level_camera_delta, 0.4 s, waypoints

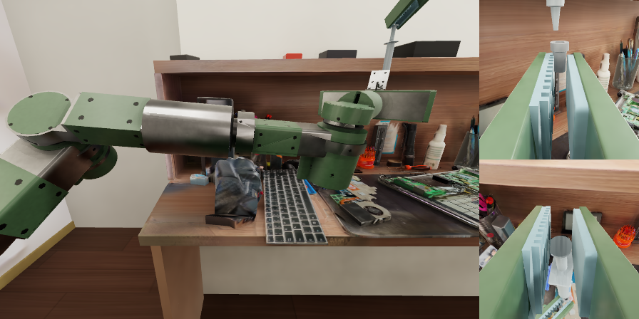R 303 -124 464, -12 57 82, 99 6 11, 12. L 298 28 455, 63 0 77, 77 -1 -63, 7. Camera 272, 0 33 95, 100 1 0

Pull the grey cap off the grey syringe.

R500500500500500500488 L500505500500499500493
